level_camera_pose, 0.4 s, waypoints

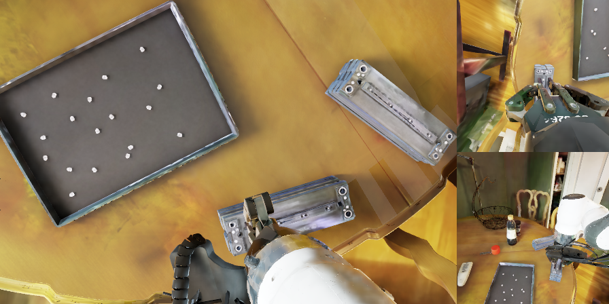R 127 611 -161, 0 100 -1, -27 1 96, 22. Camera 681, 15 98 -9, 99 -15 0
R532653210500600499473501596022

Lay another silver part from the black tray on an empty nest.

R529647214500600499473501596022
